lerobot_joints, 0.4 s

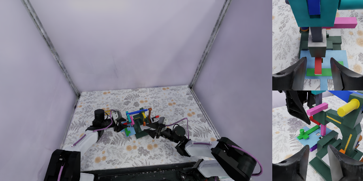R joints 35 79 17 67 -25 2, 254 -31 172, 48 87 8, 88 -48 1, 36. L joints -12 83 42 11 59 28, 315 103 146, 26 -93 -26, -96 -26 -3, 44. Camera -95 53 879, 70 -5 -72, -9 -100 -2
{"right_j1.pos": 35.1, "right_j2.pos": 78.5, "right_j3.pos": 16.7, "right_j4.pos": 67.0, "right_j5.pos": -25.5, "right_j6.pos": 1.8, "right_grip.pos": 41, "left_j1.pos": -11.8, "left_j2.pos": 83.2, "left_j3.pos": 41.9, "left_j4.pos": 11.3, "left_j5.pos": 59.5, "left_j6.pos": 28.0, "left_grip.pos": 51}

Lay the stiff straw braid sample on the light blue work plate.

{"right_j1.pos": 35.1, "right_j2.pos": 78.5, "right_j3.pos": 16.7, "right_j4.pos": 67.0, "right_j5.pos": -25.5, "right_j6.pos": 1.8, "right_grip.pos": 41, "left_j1.pos": -7.7, "left_j2.pos": 80.8, "left_j3.pos": 42.3, "left_j4.pos": 4.2, "left_j5.pos": 62.8, "left_j6.pos": 32.7, "left_grip.pos": 52}
